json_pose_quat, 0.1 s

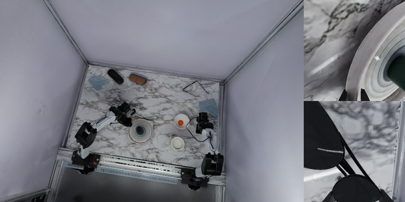R 316 -429 65, 7 -31 -95, -9 -95 31, 52. L 284 124 27, -21 -44 -87, -32 -81 49, 16. Camera 64 -65 1439, 29 4 -96, 15 -99 1
{"right": {"position": [0.316, -0.429, 0.065], "rotation": [0.158, 0.986, -0.039, 0.041], "gripper": 0.052}, "left": {"position": [0.284, 0.124, 0.027], "rotation": [0.246, 0.949, -0.186, -0.062], "gripper": 0.016}}

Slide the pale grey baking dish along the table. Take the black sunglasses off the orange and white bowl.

{"right": {"position": [0.316, -0.429, 0.050], "rotation": [0.139, 0.989, -0.040, 0.042], "gripper": 0.045}, "left": {"gripper": 0.015}}
